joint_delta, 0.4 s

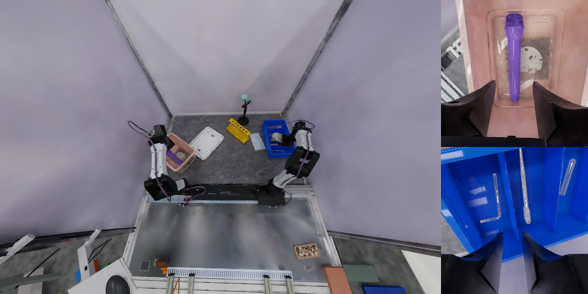R joints -25 96 76 -60 -17 -108, 327 -435 121, 28 20 -94, 96 -11 26, 27. L joints 17 70 67 -57 -19 -28, 247 423 199, 35 45 -82, 78 -63 -1, 50. Camera -164 12 955, 49 4 -87, 1 -100 -4

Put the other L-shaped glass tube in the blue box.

R610429478432525623501 L500500500500500500499
